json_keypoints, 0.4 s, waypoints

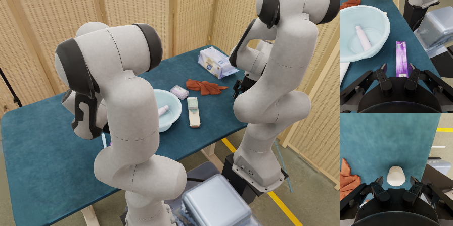R 273 -432 42, -2 27 -96, -100 2 3, 82. L 334 175 72, -20 -50 -84, -94 35 2, 66. Camera -351 362 942, 60 -35 -72, -51 -86 0
{"right": {"points": [276.1, -464.3, 157.5, 324.6, -433.1, 40.5, 222.4, -431.5, 43.3]}, "left": {"points": [357.7, 234.0, 173.8, 293.4, 189.5, 73.2, 373.7, 159.6, 71.6]}}

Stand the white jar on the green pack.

{"right": {"points": [276.9, -466.8, 150.5, 327.4, -435.9, 34.4, 225.4, -435.5, 34.9]}, "left": {"points": [414.5, 226.7, 212.2, 356.4, 196.0, 103.0, 436.8, 165.2, 102.8]}}
